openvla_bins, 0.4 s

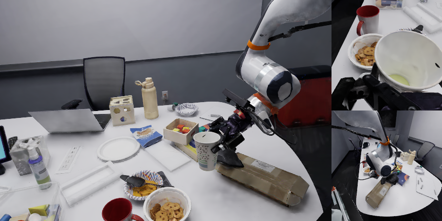R 142 116 728, -80 60 6, -21 -37 90, 81. Camera 618, -8 -91 -41

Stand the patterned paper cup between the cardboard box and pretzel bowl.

131 170 143 128 128 128 234
